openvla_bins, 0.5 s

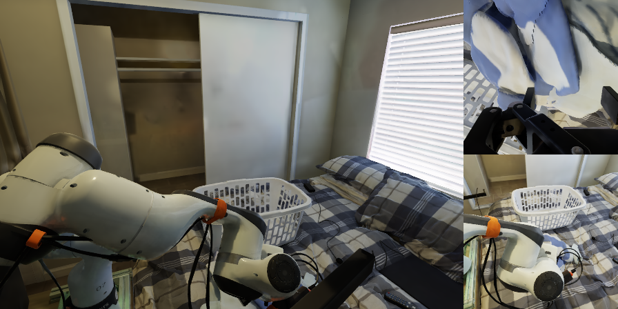R 77 416 749, -7 55 83, -81 45 -37, 70. Camera 920, 0 -95 -31

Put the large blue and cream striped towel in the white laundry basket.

125 153 162 128 128 128 212
